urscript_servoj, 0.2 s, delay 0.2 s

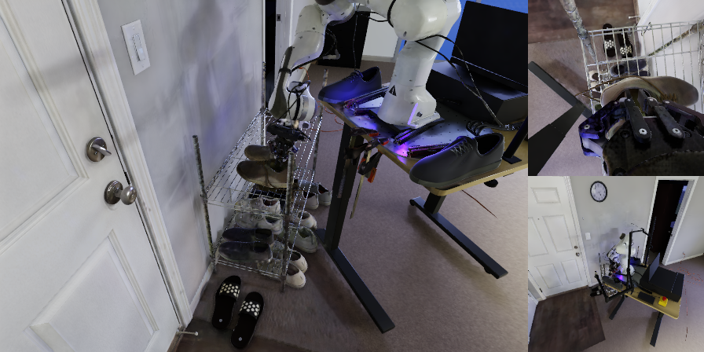R joints -72 75 34 -126 39 203 37, 369 -221 -210, 26 12 -96, 69 -72 10, 18. Camera 827 752 570, -29 -73 -62, -93 37 0
servoj([-1.2619, 1.3089, 0.5897, -2.1910, 0.6825, 3.5477, 0.6432])
rq_move(202)

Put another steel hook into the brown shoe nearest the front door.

servoj([-0.9503, 1.1704, 0.4832, -2.0925, 0.8530, 3.3463, 0.7116])
rq_move(203)
